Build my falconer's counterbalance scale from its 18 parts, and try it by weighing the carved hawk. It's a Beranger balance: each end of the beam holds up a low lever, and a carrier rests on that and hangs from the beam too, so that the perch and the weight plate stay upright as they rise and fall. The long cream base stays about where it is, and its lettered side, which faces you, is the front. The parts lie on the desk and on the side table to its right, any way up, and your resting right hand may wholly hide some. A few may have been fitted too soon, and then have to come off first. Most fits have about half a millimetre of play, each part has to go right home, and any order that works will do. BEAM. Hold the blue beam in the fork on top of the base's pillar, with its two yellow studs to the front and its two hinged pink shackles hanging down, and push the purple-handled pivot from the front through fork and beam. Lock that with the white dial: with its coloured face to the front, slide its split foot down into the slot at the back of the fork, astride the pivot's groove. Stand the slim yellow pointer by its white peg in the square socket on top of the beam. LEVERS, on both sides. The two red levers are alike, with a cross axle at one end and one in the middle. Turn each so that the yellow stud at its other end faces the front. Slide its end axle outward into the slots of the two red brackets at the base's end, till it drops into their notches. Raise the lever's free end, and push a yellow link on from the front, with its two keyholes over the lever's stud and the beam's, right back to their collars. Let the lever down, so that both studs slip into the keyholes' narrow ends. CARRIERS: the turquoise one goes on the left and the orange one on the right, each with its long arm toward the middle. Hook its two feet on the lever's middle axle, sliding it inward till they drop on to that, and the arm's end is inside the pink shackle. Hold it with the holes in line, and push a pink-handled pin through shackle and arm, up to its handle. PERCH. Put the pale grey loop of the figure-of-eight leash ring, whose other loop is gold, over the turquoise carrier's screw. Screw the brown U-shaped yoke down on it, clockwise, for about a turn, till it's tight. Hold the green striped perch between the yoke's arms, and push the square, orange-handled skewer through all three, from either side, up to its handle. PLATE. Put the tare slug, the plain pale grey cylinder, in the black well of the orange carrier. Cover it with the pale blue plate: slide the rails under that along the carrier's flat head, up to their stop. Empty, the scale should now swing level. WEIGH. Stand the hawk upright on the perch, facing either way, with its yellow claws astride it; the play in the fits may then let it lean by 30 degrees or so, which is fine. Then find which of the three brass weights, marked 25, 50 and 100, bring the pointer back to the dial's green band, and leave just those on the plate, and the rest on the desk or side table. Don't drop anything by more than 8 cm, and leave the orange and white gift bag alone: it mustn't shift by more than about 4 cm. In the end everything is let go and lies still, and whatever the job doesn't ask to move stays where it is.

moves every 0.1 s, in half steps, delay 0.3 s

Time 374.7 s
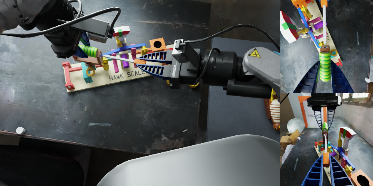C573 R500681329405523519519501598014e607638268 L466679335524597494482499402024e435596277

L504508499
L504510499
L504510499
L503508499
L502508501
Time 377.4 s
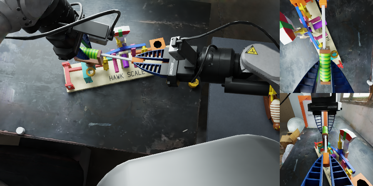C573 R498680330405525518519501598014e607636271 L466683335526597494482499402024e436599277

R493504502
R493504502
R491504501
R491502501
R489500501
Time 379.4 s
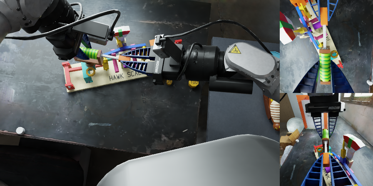C573 R489680331405525518518501598014e602638275 L466683335526596494482499402024e436599277

R489500503
R486500504
R489500503
R489500503
R489502503
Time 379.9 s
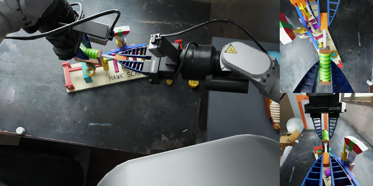C573 R487680331405525518518501598014e600638276 L466683335526596494482499402024e436599277

R487500502
R489500501
R489500501
R489500503
R486500504
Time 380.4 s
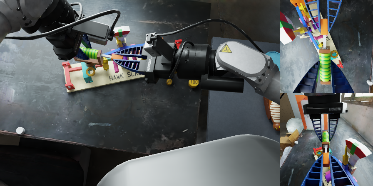C573 R484680332405525518518501598014e599638277 L466683335526596494482499402024e436599277

R489500503
R489500501
R487500502
R487500502
R491500501
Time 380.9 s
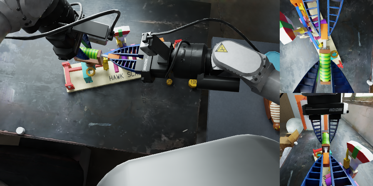C573 R482680332405525518518501598014e597638278 L466683335526596494482499402024e436599277

R489500503
R487500502
R485500501
R489502501
R491500501
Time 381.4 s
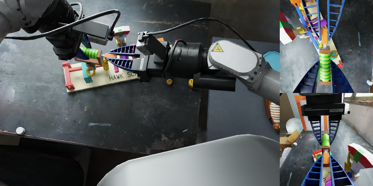C573 R480680333405525518518501598014e596639279 L466683335526596494482499402024e436599277

R491500501
R491500503
R491500503
R493500502
R496500501
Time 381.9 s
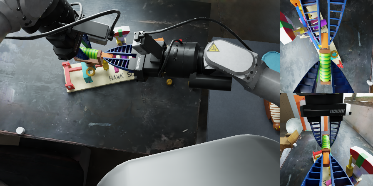C573 R478680333405525518518501598014e594639280 L466683335526596494482499402024e436599277

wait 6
R496500499500500500514
R496500499500500500510
R498500499500500500507
R501504498
R500502500
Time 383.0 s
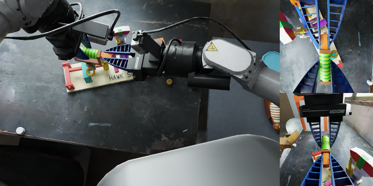C573 R477680333405525518518501598015e593639281 L466683335526597494482499402024e436599277

hold
R511500497
R520498496
R529490495
R533482496
R528472497
R522466497
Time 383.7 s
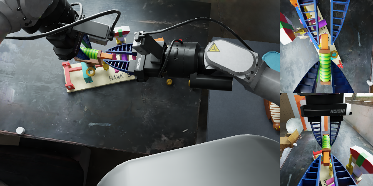C573 R478680333405525517518501598023e594639280 L466683335526596494482499402024e436599277

R515458501
R510456501
R506470502
R503490499
hold
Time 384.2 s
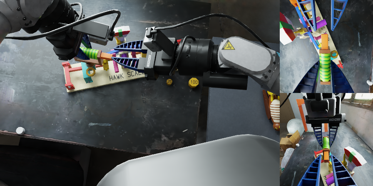C573 R484673332405525518519501598023e602633280 L466683335526596494482499402024e436599277

hold
L500500500500498500514
L500500500500498500510
L500500500502500501508
hold
hold
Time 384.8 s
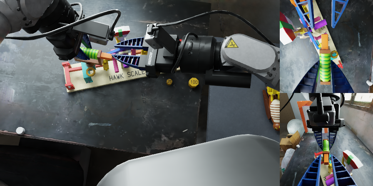C573 R485670332405525518518501598023e603631280 L466683335526596494482499402024e436599277

hold
L497488501
L495478503
L491460503
L489448503
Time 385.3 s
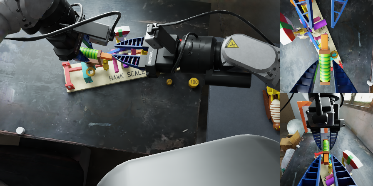C573 R485670332405525518518501598023e603631280 L466683335526597494482499402033e435599277

L492464504
L499488502
hold
hold
hold
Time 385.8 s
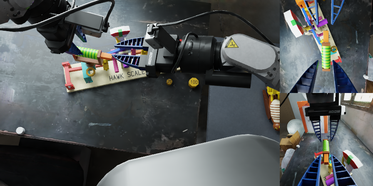C573 R485670332405525518518501598023e603631280 L463674336525597495483499402033e434594276

hold
L497498495500504500500e496500499
L489492490505514504500e476498490
L471478491514524509500e450492480
L464458501524530510500e433490468
L460442514532530512500e430488463
L463436522534526513500e440488464
L475452517527516509500e460492474
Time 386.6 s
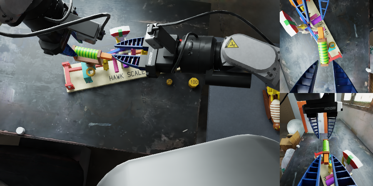C573 R485670332405525518518501598023e603631280 L461672334521598497473503404033e429593274

L491478508511506504500e481498488
hold
hold
hold
hold
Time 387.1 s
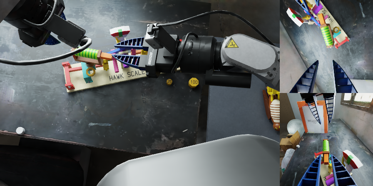C573 R485670332405525518518501598023e603631280 L453661338513598516455520413033e417591267

L495506496e496504499
L482522490499500504500e489512494
L463546479499502510500e481524488
L447566468497504516500e473534481
L435582456496506518500e465544472
L425592446498506520500e457550463
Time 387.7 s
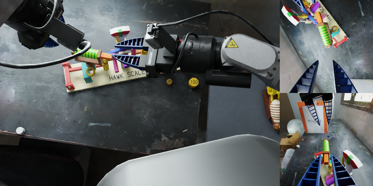C573 R485670332405525518518501598023e603631280 L451664337511598515454519413033e415593266

L420598436499508523500e454554454
L423596427501512523500e453556445
L423590418501512523500e454554435
L429582414503514524500e456550429
L438572413505516523500e460546422
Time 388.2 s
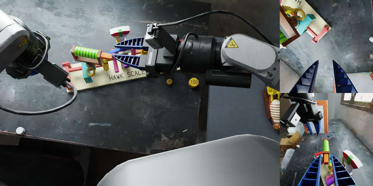C573 R485670332405525518518501598023e603631280 L433685325493599515446509417033e406604258

L449558412506518519500e463538419
L460544416507518517500e468528416
L472532419508518515500e473520420
L484520425508518513500e479514424
L493508432509516511500e481506429
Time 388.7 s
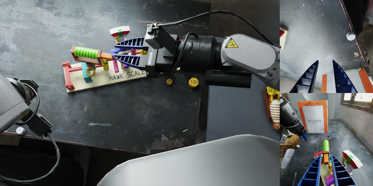C573 R485670332405525518518501598023e603631280 L416702305475594523433501426033e396615239

L500500441510516508500e485500436
L503494451508514507500e488496446
L507492460507510504500e493496458
L509492471506508502500e495496469
L504496482e497496482
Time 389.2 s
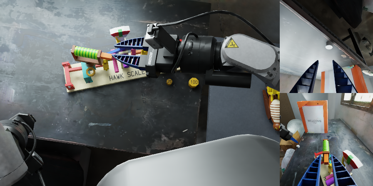C573 R485670332405525518518501598023e603631280 L413705290470589535423499436033e391618223

L502498492e500498494
hold
hold
hold
hold
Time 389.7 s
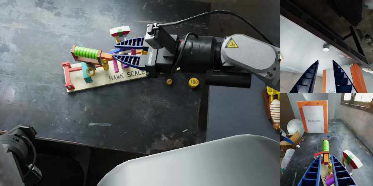C573 R485670332405525518518501598023e603631280 L415704284471587540420500440033e390617216

L497512501
L497524503
L500532500
L503532499
L499532502
L498530506
L496528507
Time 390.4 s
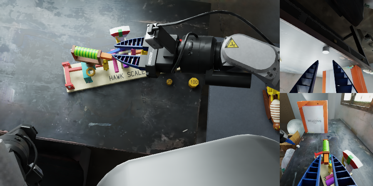C573 R485670332405525518518501598023e603631280 L414707285470586540420500440033e391620216

L495528509
L495526509
L495524509e504506514
L496518507e502502513
L498512508
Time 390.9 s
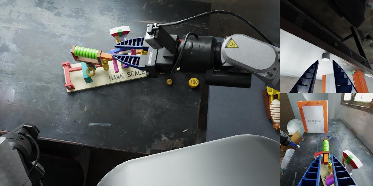C573 R485670332405525518518501598023e603631280 L413714287470587540420500440033e392624217

L500510506
L501508504
L501504503
hold
L504502501500500500467
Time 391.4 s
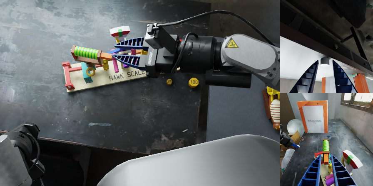C573 R485670332405525518518501598023e603631280 L411718288470587540420500440033e393625219

L502502501500500500467
L502502501500500500480
L500500500500500500479
L500500500500500500479
L500490500
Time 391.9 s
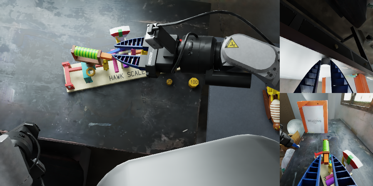C573 R485670332405525518518501598023e603631280 L412718288470587540420500440022e393625219

L500480500
L499458502
L499442504
L498432506
L498432506
L498458506
L498484506
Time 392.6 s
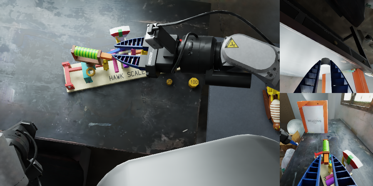C573 R485670332405525518518501598023e603631280 L412710288470587539420500440022e391620219

hold
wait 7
R504496506502504501500e503500497
R517488518502514507500e514504483
R539480536503528511500e528506467
R568484549501540511500e539508450
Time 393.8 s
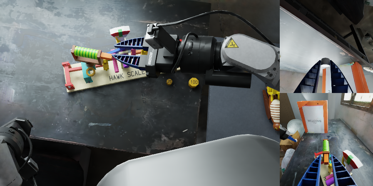C573 R485670332405525518519501598023e604631279 L412703288470587540420500440022e390616219

R598494555498550506500e548504436
R628514554494556500500e553498427
R647536539490558491500e553492422
R656558517486554479500e549484421
R653576489478546472500e544480424
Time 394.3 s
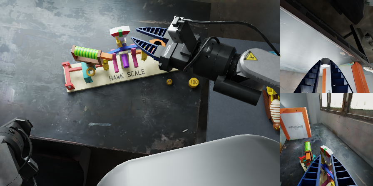C573 R498667342412518544545502589023e610632271 L412703288470587540420500440022e390616219

R640578465474538470500e537474432
R617570452474528470500e531474445
R586554450478516476500e522478459
R550530468488508486500e512486475
R519510487496504494500e506494489
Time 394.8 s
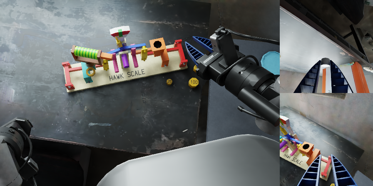C573 R535682345445541573580499561023e622628252 L412703288470587540420500440022e390616219

hold
hold
hold
hold
R515502513501504498500e499500502
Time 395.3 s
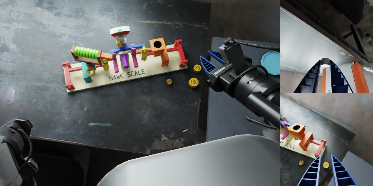C573 R547690338456554572584496554023e625625247 L412703288470587540420500440022e390616219

R557510544499514489500e496506505
R616522578497530476500e492514512
R664526597493542468500e485520520
R692530588483548469500e481524525
R703532562473552474500e478526529
R687534525461550483500e475526532
R649538487453542495500e474524534
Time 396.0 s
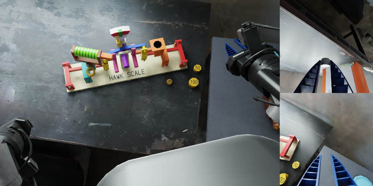C573 R573695352483564575592482536023e623628250 L412703288470587540420500440022e390616219

R601538461451534509500e474522534
R550536445453524521500e476520530
R510526444460514527500e477516524
R491516455470508526500e483512520
R487506475484504518500e490506511
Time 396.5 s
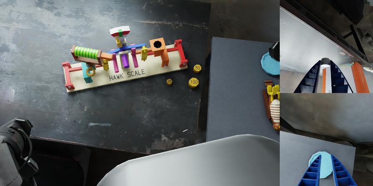C573 R609705351512587547598481511023e618633256 L412703288470587540420500440022e390616219

R492502491493502508500e494504504
hold
hold
hold
hold
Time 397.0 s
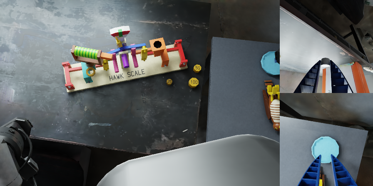C573 R609709341498597526600500507023e614636260 L412703288470587540420500440022e390616219

R499506502500500500540
R499512504500500500540
R501516504500500500540
R499516504500500500538
R499516504501500498526
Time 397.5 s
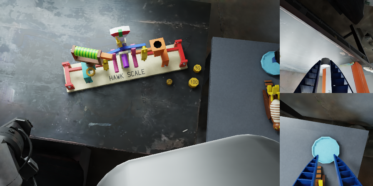C573 R609709342498597525600500507045e614636261 L412703288470587540420500440022e390616219

R499516504501500498511
R499516504
R501516504
R501518504
R501522504
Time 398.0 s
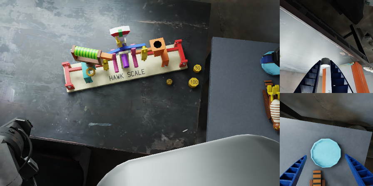C573 R609713343498597526600500506093e612637261 L412703288470587540420500440022e390616219

R499520504
R499518504
R499512504
R499508502
R499504502
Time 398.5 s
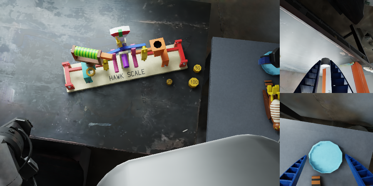C573 R609717344498597526600500506093e611638263 L412703288470587540420500440022e390616219

hold
R500502500500498500460
R500502500500498500460
R499502502500500500460
R500502500500500500460
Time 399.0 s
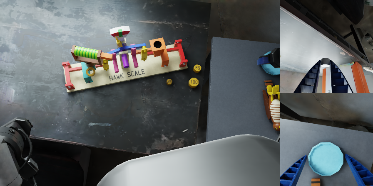C573 R609718344498597526600500506086e610639263 L412703288470587540420500440022e390616219

R500502500500500500460
R500500500500500500460
R500490500
R501480498
R500458500
R502442501
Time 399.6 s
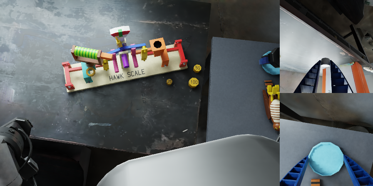C573 R609718344498597526600500507080e610638263 L412703288470587540420500440022e390616219

R503434503
R503434503
R503458503
R503482503
hold
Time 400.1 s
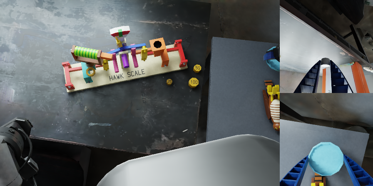C573 R608707344498597525600500507080e613635263 L412703288470587540420500440022e390616219

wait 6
L511498506499506497490e501498504
L541494522498518493490e501494515
L583486544501536485490e503488530
L622474558502552480490e503482543
L648458563504562476490e506474552
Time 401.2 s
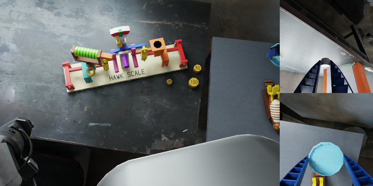C573 R609704344498597526600500507080e614634263 L414703289472587540418500443022e390615220

L667438563509568473490e509466557
L673418556515570473490e511458558
L667404544519570475490e512454554
L656396532522566478490e514450549
L634396522525556481490e514452542
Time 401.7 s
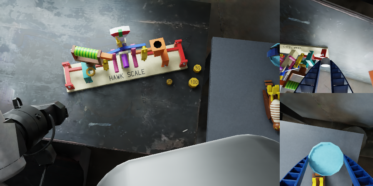C573 R609704344498597526600500507080e614634263 L444695302508588547403517485022e391610229

L608406512523544482490e513456532
L580426505517532487490e512466523
L547454503511518493490e508478515
L519482500505508497490e504492506
L505498497
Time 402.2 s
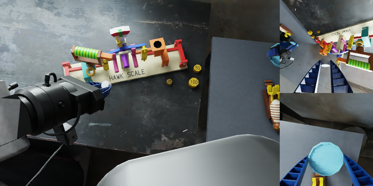C573 R609704344498597526600500507080e614634263 L483668309552572546416533544022e394598241

hold
hold
hold
L503506505e503504505
L505512523499500502490e510510520
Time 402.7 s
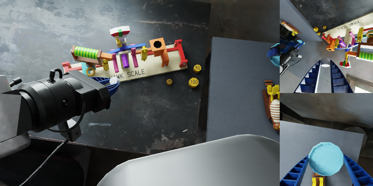C573 R609704344498597526600500507080e614634263 L487664309556569546420532550022e395595243

L510522545500500506490e524516542
L517530564500500513490e537520560
L526536576499500515490e554522574
L536540583499502516490e568520583
L544542584498502520490e582520585
L554540579497502522490e596518581
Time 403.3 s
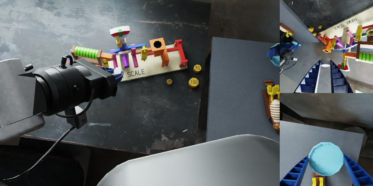C573 R609704344498597526600500507080e614634263 L489669319552573545418528550022e401599252

L562538568499504523490e604514574
L563534558499504523490e608510562
L562528548500504521490e605506551
L557522537500504519490e597504538
L548518526498504518490e584502525
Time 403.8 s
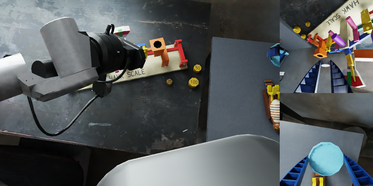C573 R609704344498597526600500507080e614634263 L501680338539582542415514551022e422603271

L537512516499504515490e566500517
L522504509499502508490e539498509
L507502504e514500502
hold
hold
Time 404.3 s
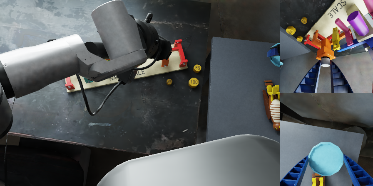C573 R609704344498597526600500507080e614634263 L513685345528587540416502554022e443604279

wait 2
L499502502
L501504504497500503490
L501506503
L504506501
L500504500
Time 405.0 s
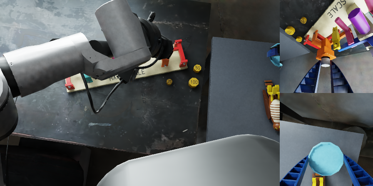C573 R609704344498597526600500507080e614634263 L514686346526588540416501554022e445605279

L500506500
L500510500
L500508500
L500504500
hold
